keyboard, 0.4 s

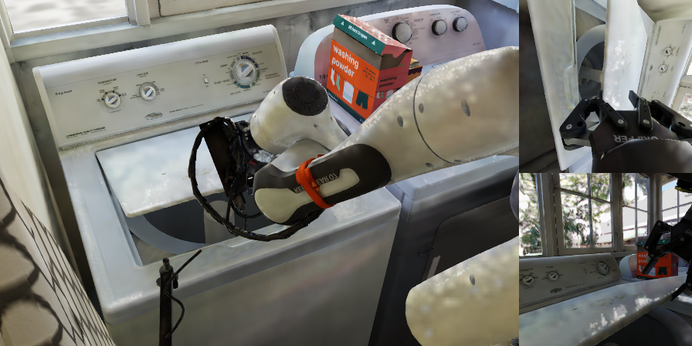R -44 630 808, -33 79 51, -35 -61 71, 64. Camera 774, 0 62 79, 100 0 0

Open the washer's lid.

> a4 r37 w15 k2 q3 j3 x1
